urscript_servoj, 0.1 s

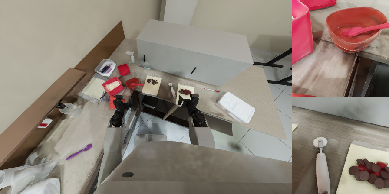R joints 30 -5 -3 127 -4 -27 0, 450 -246 154, 94 1 -35, 2 -100 2, 89. L joints -31 4 3 -125 5 27 1, 440 245 130, 92 -2 -40, -1 -100 1, 89. Torso joints -135. Base. Camera 161 63 741, 43 1 -90, 1 -100 -1
servoj([0.5310, -0.0787, -0.0452, 2.2113, -0.0689, -0.4632, 0.0075]) # right
rq_move(3) # right
servoj([-0.5497, 0.0714, 0.0487, -2.1886, 0.0867, 0.4764, 0.0140]) # left
rq_move(2) # left
set_torso([-0.135])
set_base([0.000, 0.000, 0.0000])

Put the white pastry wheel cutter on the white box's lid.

set_base([0.009, -0.004, 0.0174])
